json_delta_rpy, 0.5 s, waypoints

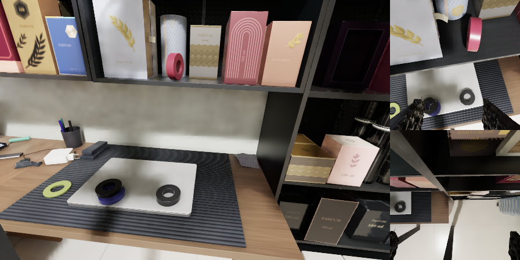R 274 -279 765, 50 0 -87, -3 -100 -2, 94. L 276 181 518, 67 -13 -73, -19 -98 1, 50. Camera -81 11 398, 92 7 -38, 9 -100 4

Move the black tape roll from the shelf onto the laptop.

{"left": {"position": {"x": 46.0, "y": -35.0, "z": -51.8}, "rotation": {"roll": -1.8, "pitch": -11.4, "yaw": -2.0}, "grip": 0.52}}
